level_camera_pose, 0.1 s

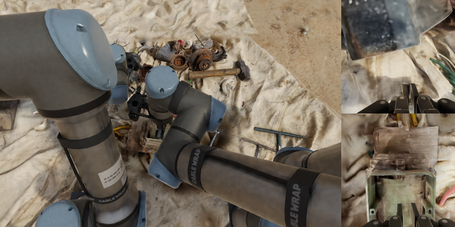R -37 695 232, -4 100 -1, 14 2 99, 15. L -234 858 462, -12 99 6, 88 14 -46, 8. Camera 853, -1 93 38, 100 1 0
R491674308496600499514502599015 L441715366488599506588514454008

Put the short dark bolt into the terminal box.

R491674308496600499514502599016 L441717365488599507587514454012
